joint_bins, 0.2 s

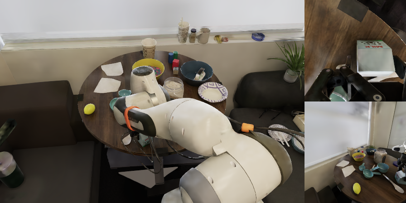R joints 11 -29 15 -152 8 124 -11, 340 162 50, 1 0 -100, -51 86 -1, 72. Camera -306 171 897, 70 -4 -71, -6 -100 0

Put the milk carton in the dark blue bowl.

128 128 128 128 128 128 128 206
